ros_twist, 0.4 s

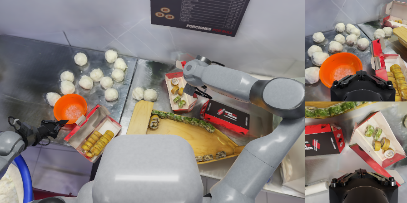R 581 -251 177, 36 -19 -91, 48 88 0, 0. L 409 345 146, 61 -46 -64, -60 -80 0, 0. Camera -22 -46 1253, 43 1 -90, 0 -100 -1

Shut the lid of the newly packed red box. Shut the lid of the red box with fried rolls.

right_twist: {linear: {x: -0.004, y: 0.025, z: -0.052}, angular: {x: 0.00, y: 0.00, z: 0.00}}
right_gripper: {position: 0.000}
left_twist: {linear: {x: -0.021, y: -0.033, z: -0.042}, angular: {x: -0.01, y: -0.03, z: -0.01}}
left_gripper: {position: 0.000}
